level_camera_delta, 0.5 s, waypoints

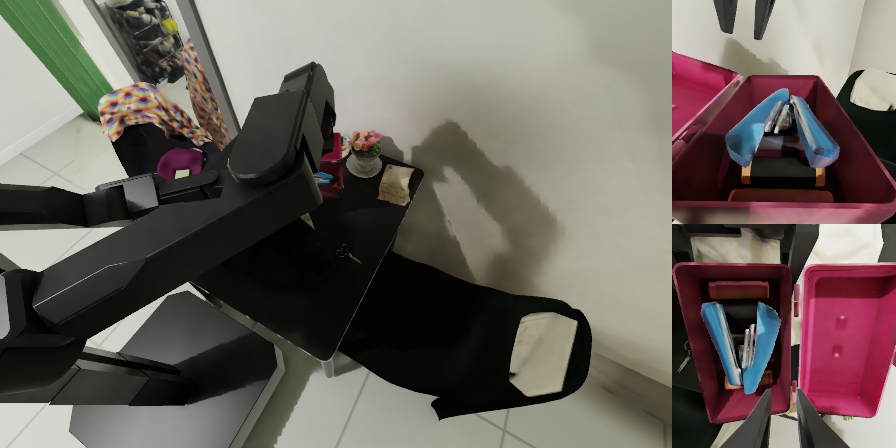R -48 540 547, -10 98 18, -4 -19 98, 18. L -103 632 519, 99 9 7, 7 0 -100, 86. Camera 805, 0 85 52, 100 0 0

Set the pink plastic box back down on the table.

R514523436483499498501 L500500500500500500474
